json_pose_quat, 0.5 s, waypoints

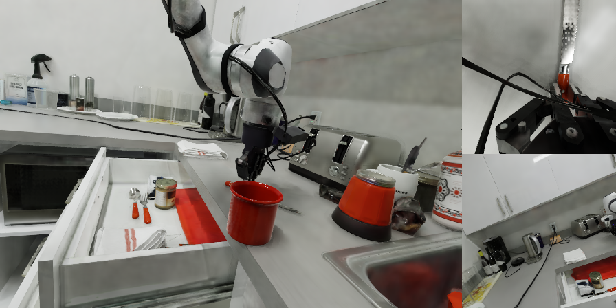R 663 -276 13, 0 1 -100, -98 22 1, 16. Camera 128 -400 222, 92 31 -23, 35 -92 16
{"arm": {"position": [0.663, -0.276, 0.013], "rotation": [0.001, -0.625, 0.781, 0.004], "gripper": 0.016}}

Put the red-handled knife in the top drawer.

{"arm": {"position": [0.657, -0.269, 0.069], "rotation": [-0.001, -0.621, 0.783, 0.004], "gripper": 0.000}}
